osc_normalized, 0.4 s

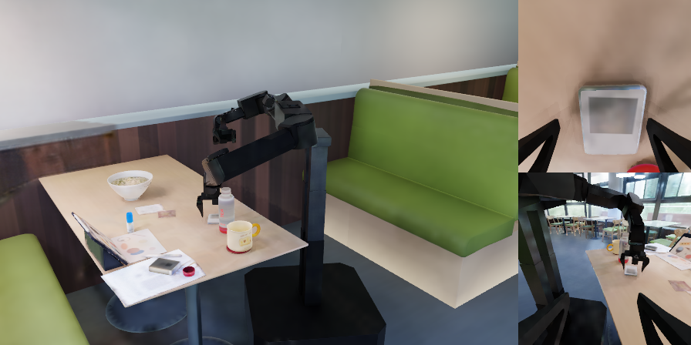R 374 -318 228, -16 99 -2, 99 16 0, 70. L 457 100 23, 1 -4 -100, -100 9 -2, 90. Base. Camera 474 1933 879, -11 -93 -34, -99 11 0

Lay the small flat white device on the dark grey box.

[0.000, 0.000, 0.000, 0.000, 0.000, 0.000, -0.44, -0.020, -0.005, -0.020, 0.006, 0.011, -0.009, -0.83, 0.000, 0.000, 0.000]
